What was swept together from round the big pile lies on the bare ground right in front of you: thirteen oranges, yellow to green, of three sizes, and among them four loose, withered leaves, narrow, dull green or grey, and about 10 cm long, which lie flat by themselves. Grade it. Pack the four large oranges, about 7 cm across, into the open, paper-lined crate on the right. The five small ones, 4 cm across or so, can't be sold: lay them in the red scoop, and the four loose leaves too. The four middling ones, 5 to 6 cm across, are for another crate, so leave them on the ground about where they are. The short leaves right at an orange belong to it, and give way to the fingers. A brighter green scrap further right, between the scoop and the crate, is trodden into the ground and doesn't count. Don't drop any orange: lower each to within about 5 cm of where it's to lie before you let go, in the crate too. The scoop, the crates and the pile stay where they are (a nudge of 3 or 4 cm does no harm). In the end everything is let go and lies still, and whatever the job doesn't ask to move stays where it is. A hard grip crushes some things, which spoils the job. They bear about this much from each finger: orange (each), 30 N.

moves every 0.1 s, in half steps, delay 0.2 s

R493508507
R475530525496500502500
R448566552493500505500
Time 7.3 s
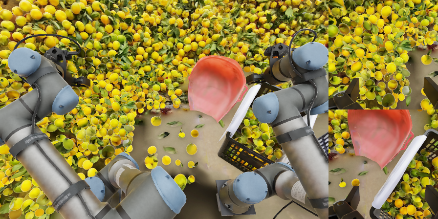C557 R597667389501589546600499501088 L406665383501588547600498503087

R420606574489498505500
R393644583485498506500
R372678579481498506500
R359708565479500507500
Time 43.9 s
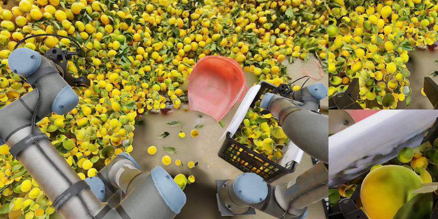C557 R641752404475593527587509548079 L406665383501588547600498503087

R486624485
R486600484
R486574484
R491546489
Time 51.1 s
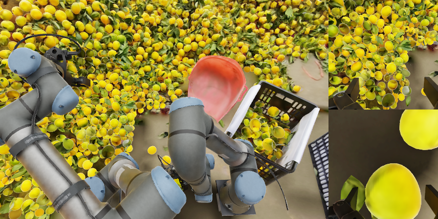C557 R520808320503599486461514591088 L406665383501588547600498503087

hold
R500498500500500500485
R500496500500500500485
R500496500500500500486
hold
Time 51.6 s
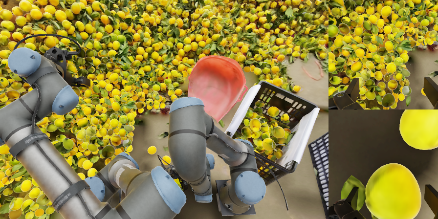C557 R520808320503599486461514591073 L406665383501588547600498503087

hold
hold
R502502500500500500505
R502504500500500500505
R500504500
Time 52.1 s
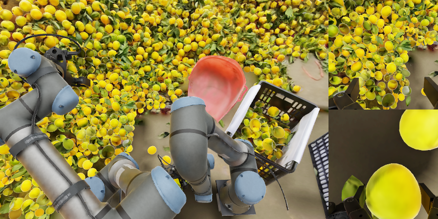C557 R520808320503599486461514591073 L406665383501588547600498503087

hold
hold
hold
hold
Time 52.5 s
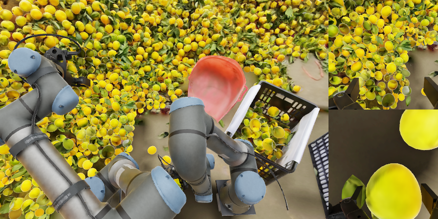C557 R520808320503599486461514591077 L406665383501588547600498503087

R500500500500500500494
R500498500500500500494
R500498500500500500494
hold
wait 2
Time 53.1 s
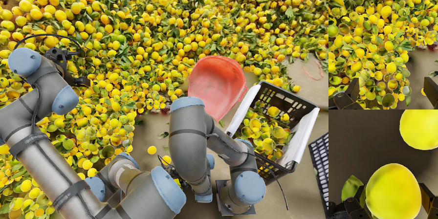C557 R520808320503599486461514591072 L406665383501588547600498503087

R502472502
R507446505
R527410511500516496500
R544394515499532490500
R565384519499544488500
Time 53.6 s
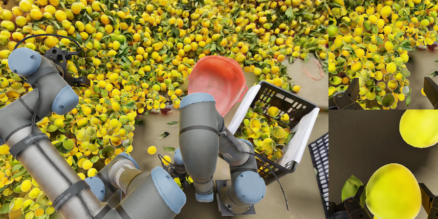C557 R522798321504599486466515593072 L406665383501588547600498503087

R571390520499544488500
R583398523499544488500
R587402522499546488500
R593406523499544488500
